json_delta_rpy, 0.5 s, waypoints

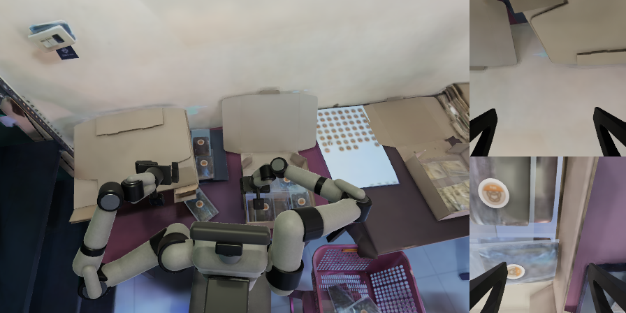R 335 -68 125, 7 10 -99, -16 98 9, 74. L 281 252 415, 79 -3 -61, 0 100 -4, 89. Camera -181 -17 1263, 51 3 -86, 7 -100 1

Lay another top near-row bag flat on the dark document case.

{"right": {"position": {"x": -30.2, "y": -37.0, "z": -15.6}, "rotation": {"roll": -1.6, "pitch": 0.2, "yaw": -0.5}, "grip": 0.83}, "left": {"grip": 1.00}}
